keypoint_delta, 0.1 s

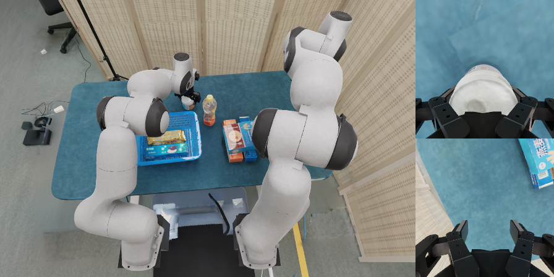R 413 787 670, 0 100 -1, -97 0 26, 60. L -109 1061 793, 1 100 0, 94 -1 -33, 68. Camera 1100, 0 89 47, 100 0 0

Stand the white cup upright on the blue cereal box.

R503504492505499500497499505 L502456502496501501496499501
